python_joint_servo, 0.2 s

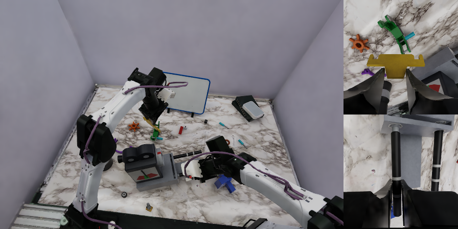R joints 34 76 44 -30 -25 -74, 221 -101 84, 9 59 -80, 89 31 33, 15. L joints -24 126 128 -76 5 12, 411 122 162, 22 -17 -96, -60 -80 0, 37. Camera -77 5 810, 63 4 -78, 9 -100 3
right.servo_j([0.598, 1.332, 0.772, -0.526, -0.442, -1.286])
right.gripper.move(0.015)
left.servo_j([-0.417, 2.198, 2.228, -1.324, 0.088, 0.213])
left.gripper.move(0.037)

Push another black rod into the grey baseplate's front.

right.servo_j([0.618, 1.307, 0.707, -0.420, -0.409, -1.198])
right.gripper.move(0.000)
left.gripper.move(0.020)
